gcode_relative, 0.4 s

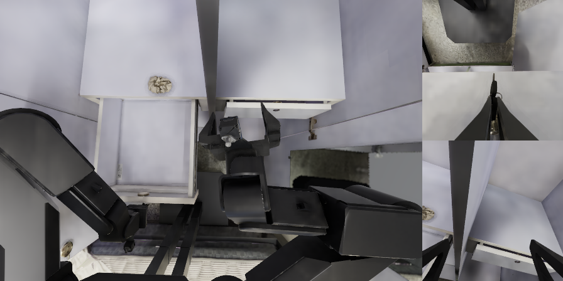R 421 -207 262, 93 3 -35, 14 -95 28, 99. L 118 113 -50, 4 1 -100, 0 100 1, 7. Camera 330 -160 590, 10 2 -99, 3 -100 -2

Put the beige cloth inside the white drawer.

T2 G91 G1 X1.9 Y-4.1 Z51.1 A0.5 B4.3 C0.4 S76.2
